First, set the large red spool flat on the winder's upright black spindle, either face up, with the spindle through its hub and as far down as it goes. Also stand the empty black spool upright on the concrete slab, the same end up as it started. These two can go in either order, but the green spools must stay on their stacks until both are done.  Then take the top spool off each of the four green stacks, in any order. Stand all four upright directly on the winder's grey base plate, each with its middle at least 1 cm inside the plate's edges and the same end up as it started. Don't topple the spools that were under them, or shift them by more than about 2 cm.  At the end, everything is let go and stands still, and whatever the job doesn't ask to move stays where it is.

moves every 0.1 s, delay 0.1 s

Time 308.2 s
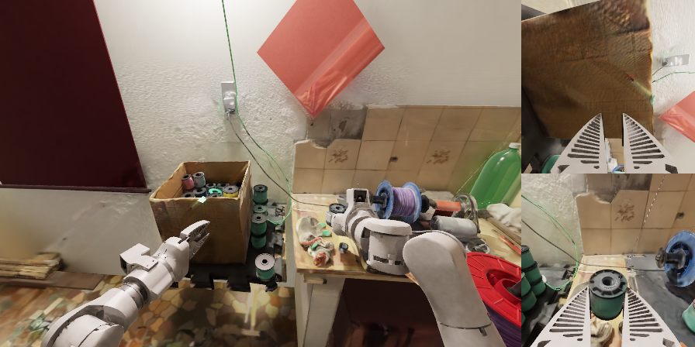C527 R569613397510550586599499489057e571607255 L461608377529517594512402514031e418589210 E500527

R532500485501513500500
R534499485500514500500
R533499485500514501500e471499494
R532500485500514501500e469498494
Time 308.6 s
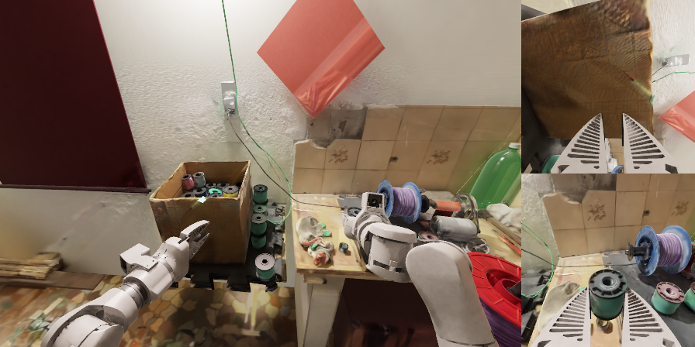C527 R583613391527549583595499470057e565607251 L461608376529517594512402514031e418589210 E500527

R529502484500513501500
R532501484500513500500
R534499485501514500500e473495499
R534499485501514500500e469493502
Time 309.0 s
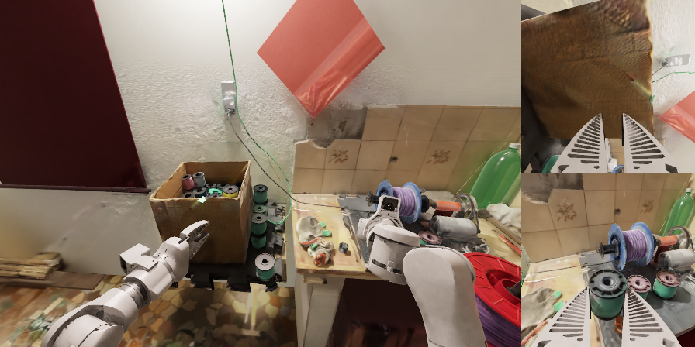C527 R597613384542549576588499452057e555606250 L461608376529517594512402514031e418589210 E500527

R528501486500513502500
R530499486500514501500
R532498487501514501500
R533498487501514501500
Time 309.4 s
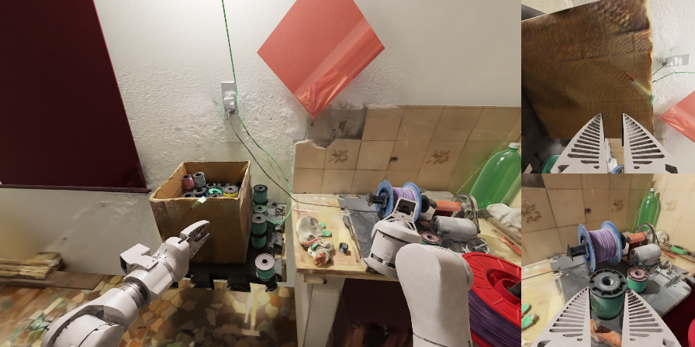C527 R610614378556550566577499436057e546604251 L461608376529517594512402514031e418589210 E500527

R532503486501513500500e479492507
R530508488501512500500e478491505
R519521492501509501500
R513525495501507500500
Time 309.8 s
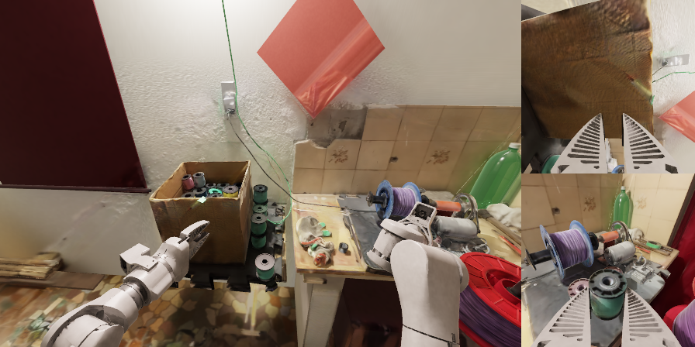C527 R623617372567549556564499423057e540601253 L461608376529517594512402514031e418589210 E500527

R508519496500504500500
R503516498
R501517500
R501517499
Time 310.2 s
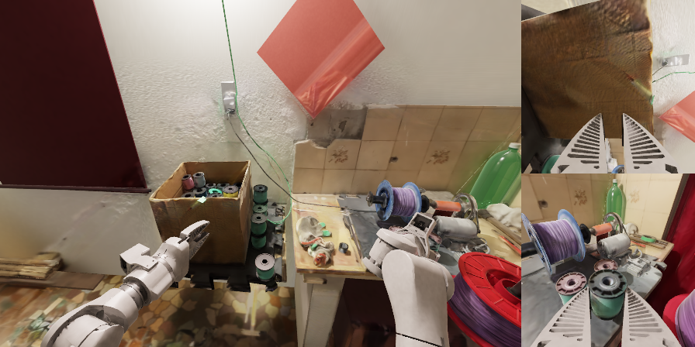C527 R625625371569550553561500421057e540601251 L461608376529517594512402514031e418589210 E500527

R502513499
R503508499
R503506499
R502505500
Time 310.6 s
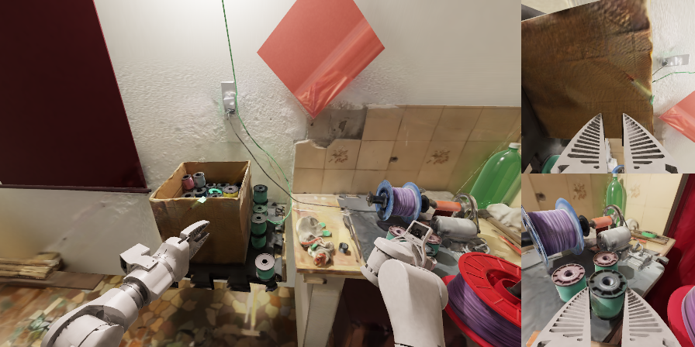C527 R626631371569550553561500420057e540602249 L461608376529517594512402514031e418589210 E500527

R501505500
R502504500
R502504500
R502503500
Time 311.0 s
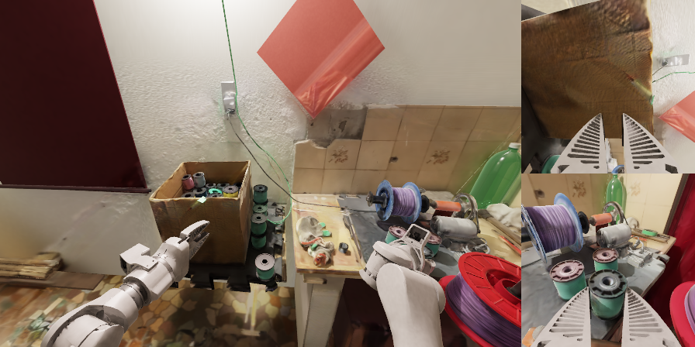C527 R626633371569550552561500420057e541602248 L461608376529517594512402514031e418589210 E500527

R501503500
R502502500
hold
hold
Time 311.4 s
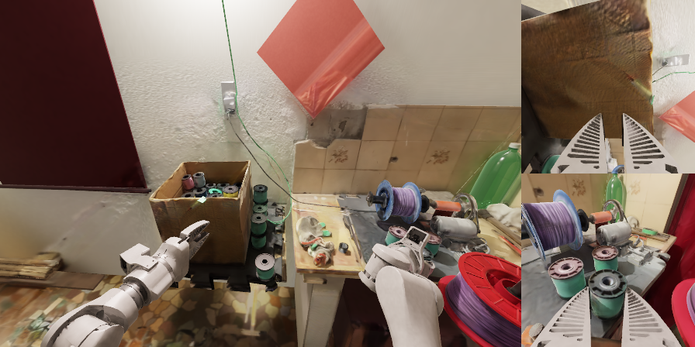C527 R626635371569550552561500420057e541602248 L461608376529517594512402514031e418589210 E500527

hold
hold
hold
hold
hold
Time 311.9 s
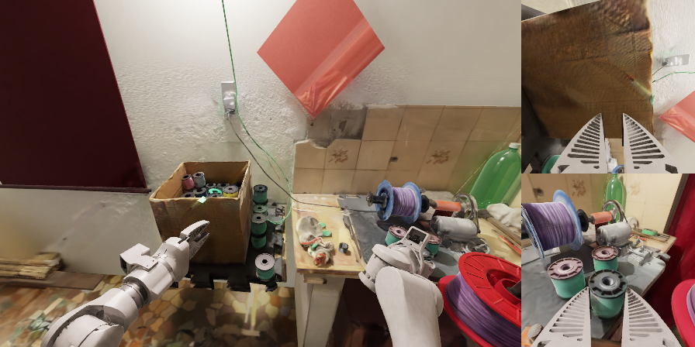C527 R626635371569550552561500420057e541602248 L461608376529517594512402514031e418589210 E500527

R500499500500500500518
R500499500500500500518
R500499500500500500511
hold
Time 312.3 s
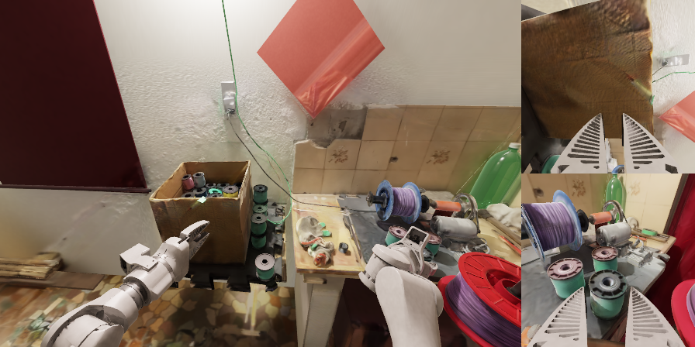C527 R626635371569549552560500420073e541602248 L461608376529517594512402514031e418589210 E500527

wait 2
R497495498
R494491497
R490482494
R487474491
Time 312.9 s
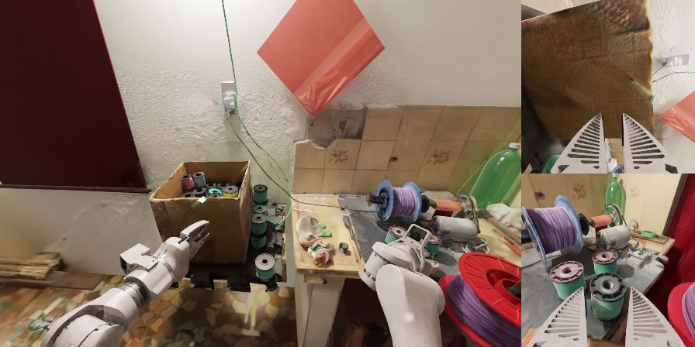C527 R625631370570549553560500420073e540602248 L461608376529517594512402514031e418589210 E500527

R487470491
R489470492
R492476495
R493483498e487493504
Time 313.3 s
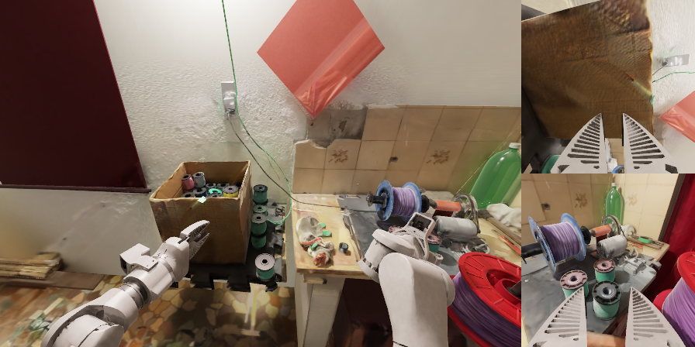C527 R621620366570549552560499420073e537600248 L461608376529517594512402514031e418589210 E500527

R496491499e489494502
R495498502
R497500502
R497500502
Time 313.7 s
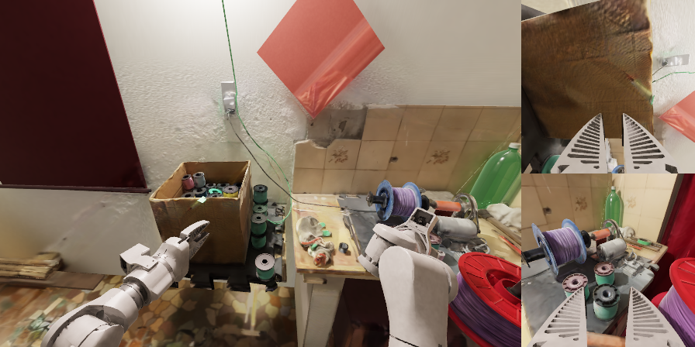C527 R620616366570549552560499420073e534599249 L461608376529517594512402514031e418589210 E500527

R497500502
R498499502
R499499501
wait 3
R492500505500496500507
R486500510500493500507
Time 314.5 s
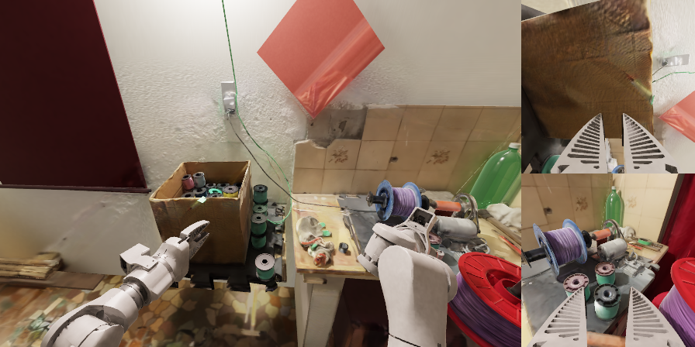C527 R619616367568549554562500421076e535599249 L461608376529517594512402514031e418589210 E500527

R479502515500489500500
R473502519500485500500
R472502519500484500500
R472501519500485500500
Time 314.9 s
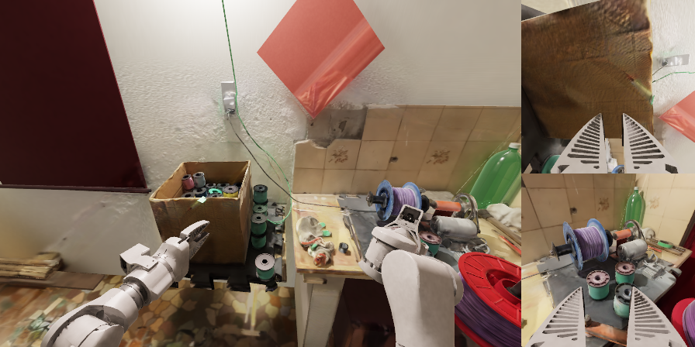C527 R610616374559549564574500432079e538601247 L461608376529517594512402514031e418589210 E500527

R471501519500485499500
R471501520500484499500
R472502520499484500500
R474501519499485500500
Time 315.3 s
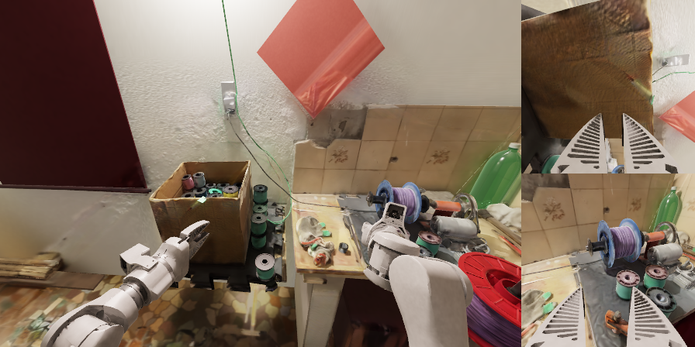C527 R597617382543549576587500451079e545604245 L461608376529517594512402514031e418589210 E500527

R473498521500485499500e529508506
R473499521501485499500e532507507
R476499520500485499500
R475499521500485500500
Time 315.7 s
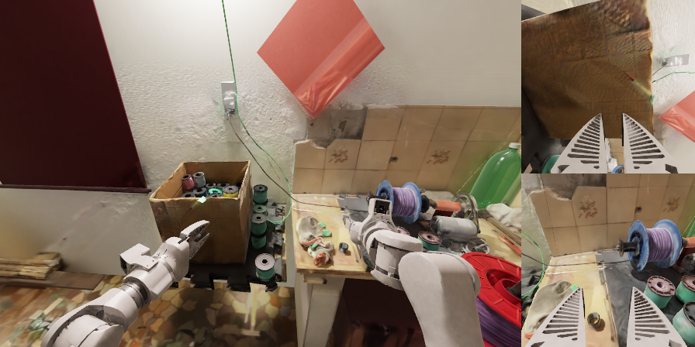C527 R585617390525549583596500471079e555606248 L461608376529517594512402514031e418589210 E500527

R474499521500485499500
R474499521500485499500
R474499521500484500500
R475499521501485500500e537497517
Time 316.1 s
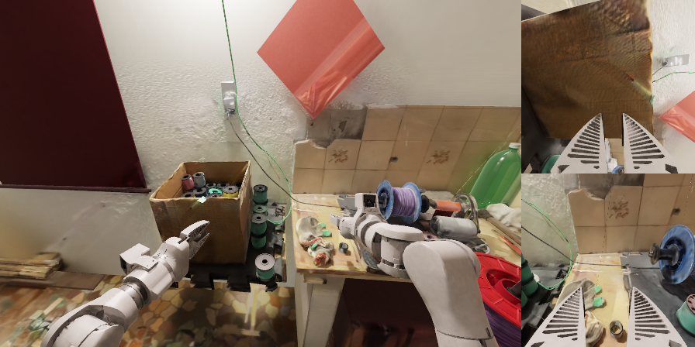C527 R572617399505549587600501494079e566607254 L461608376529517594512402514031e418589210 E500527

R476498522501485499500
R476498522501485499500
R475496522501485499500
R473496522501485500500
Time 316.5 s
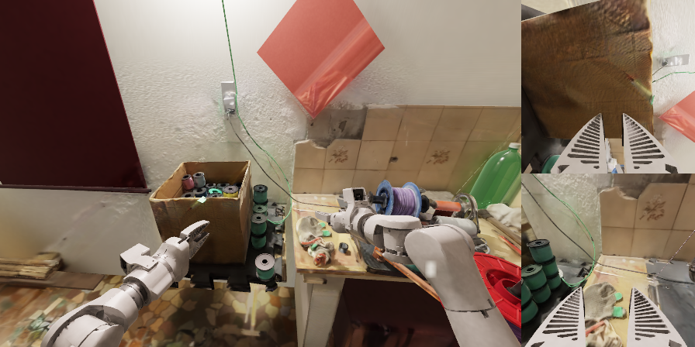C527 R561618407486549586599501516079e579605261 L461608376529517594512402514031e418589210 E500527

R475496523501485500500
R475496523501485499500
R476495524501485499500
R476494524501485500500
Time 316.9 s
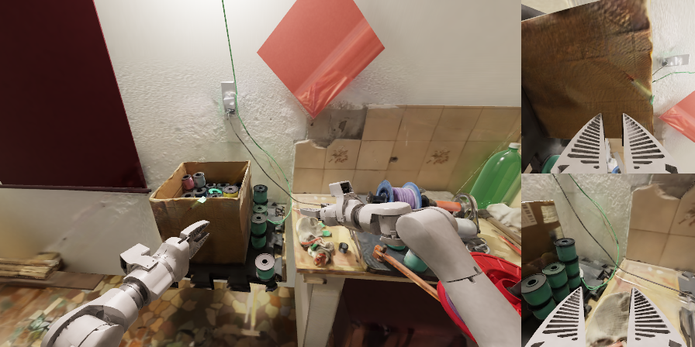C527 R548619415466550580592501539079e589600271 L461608376529517594512402514031e418589210 E500527

R478493525501486500500
R479492526502486500500
R479491526502486500500
R479491526502487500500
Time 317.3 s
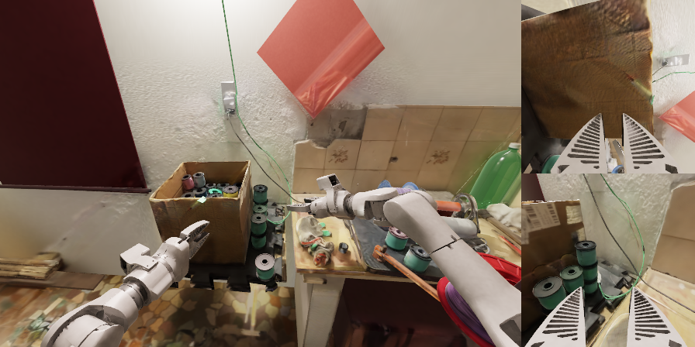C527 R535619422449550570581502559079e593593284 L461608376529517594512402514031e418589210 E500527

R477491526502487500500
R478491523502489500500
R486489517502494500500
R487491512502495500500
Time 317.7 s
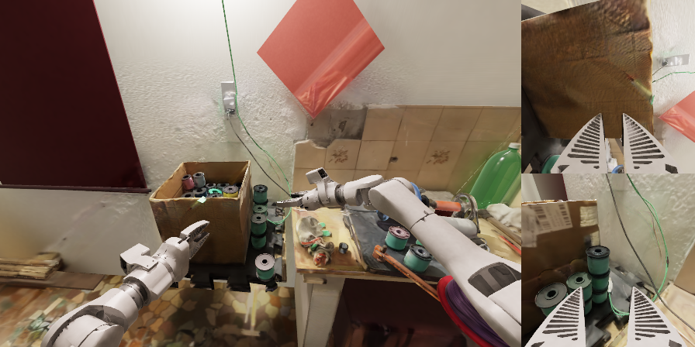C527 R525619430437550560570501572079e591586296 L461608376529517594512402514031e418589210 E500527

R484496510501494500500
R485495510501495501500
R488494509502496501500
R492496506501497500500
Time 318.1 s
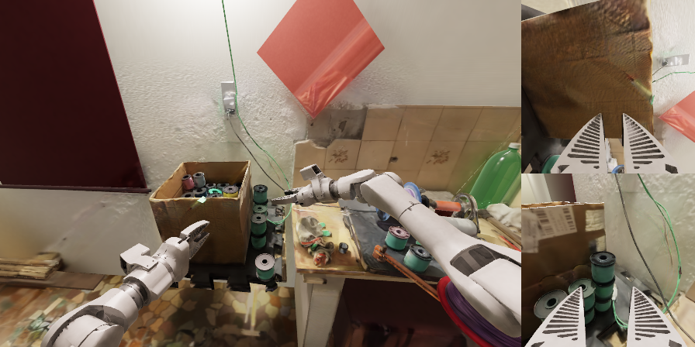C527 R519619433433549555564501577079e588582302 L461608376529517594512402514031e418589210 E500527

R493496505501497500500
R494496505
R495497504
R495498503501498500500
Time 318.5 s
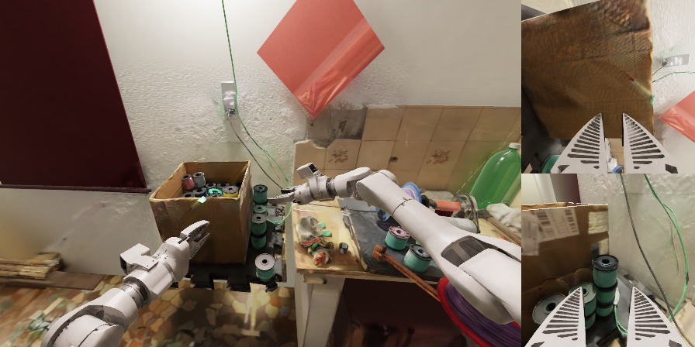C527 R517618434431549553561501579079e585580304 L461608376529517594512402514031e418589210 E500527

R495498503
R495497503
R495498502500498500500
R497499502
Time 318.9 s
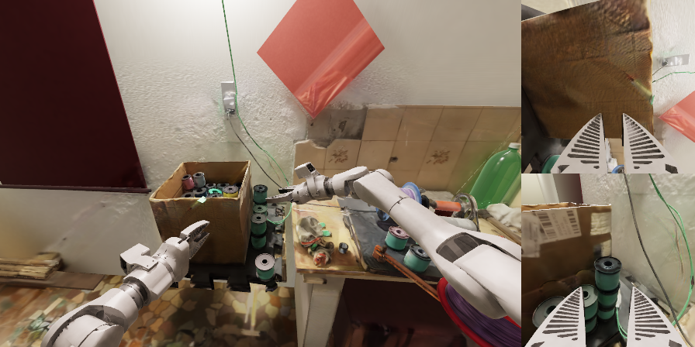C527 R514619435430549552560501580079e584579306 L461608376529517594512402514031e418589210 E500527

R499496503
R500497502
R500498501
hold
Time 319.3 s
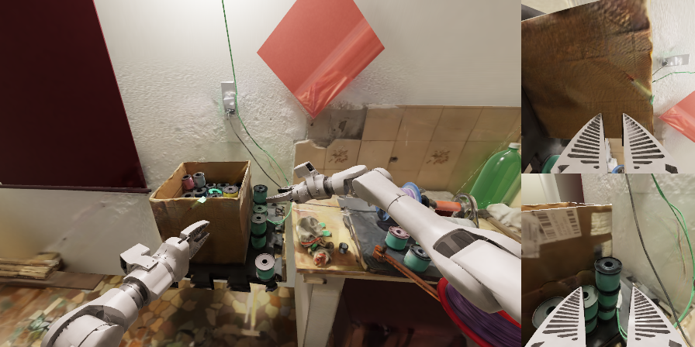C527 R514618435429549551559501581079e583578307 L461608376529517594512402514031e418589210 E500527

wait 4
R496501504
R492503508
R485503513
R480503517
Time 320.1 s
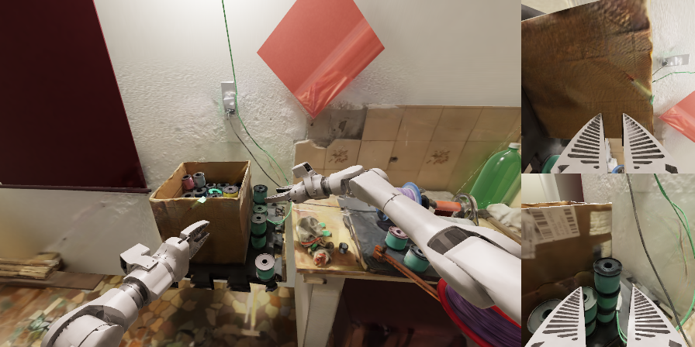C527 R512620437430549551559500581079e580577309 L461608376529517594512402514031e418589210 E500527

R479501516
R480498515
R484498512
R486497509
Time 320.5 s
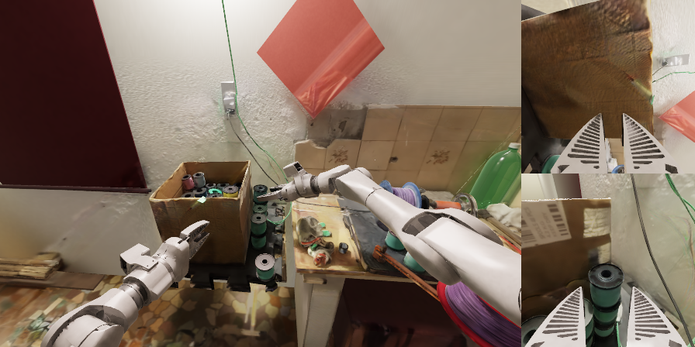C527 R505621443430549551559500581079e571572314 L461608376529517594512402514031e418589210 E500527

R492498505
R496498502
hold
hold
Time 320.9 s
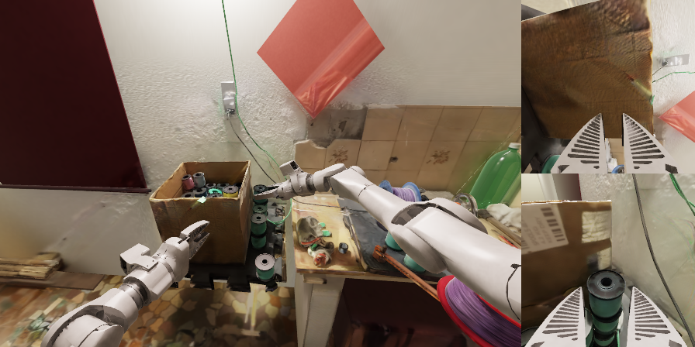C527 R502621445429549551559500581079e567569316 L461608376529517594512402514031e418589210 E500527

R500499499500500500460
R500499499500500500460
R502502499500501500460
R502503500500501500460
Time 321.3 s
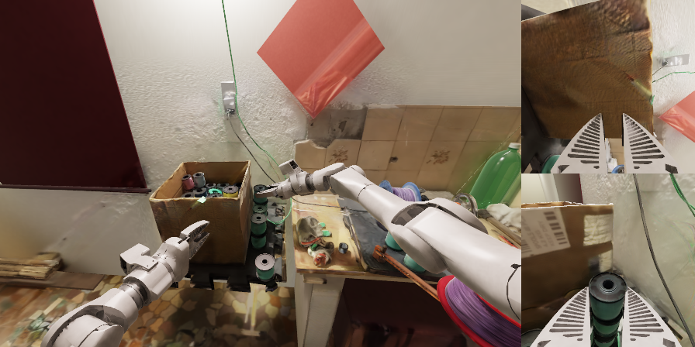C527 R501620445429548551558500581058e567569316 L461608376529517594512402514031e418589210 E500527

R502503499499500500460
R501502499499500500460
R502497499
R502493498
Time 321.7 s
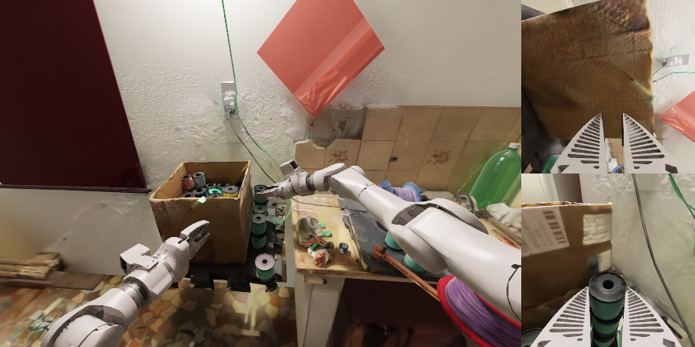C527 R502620445429549551559500581057e567569316 L461608376529517594512402514031e418589210 E500527

R506486495
R509480494
R509484494
R507489495
